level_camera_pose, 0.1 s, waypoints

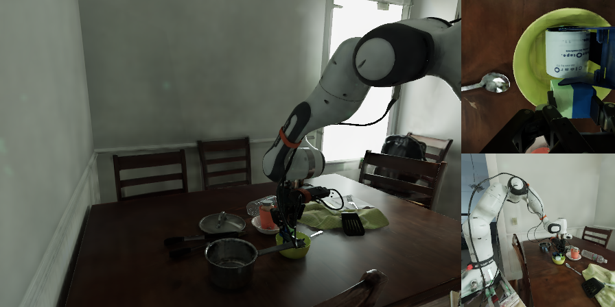R 202 469 882, 0 100 2, -87 1 -49, 39. Camera 538, 0 22 98, 100 -1 0
R551617470500600502413501451039

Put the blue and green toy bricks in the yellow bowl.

R550623471501600500413501450000
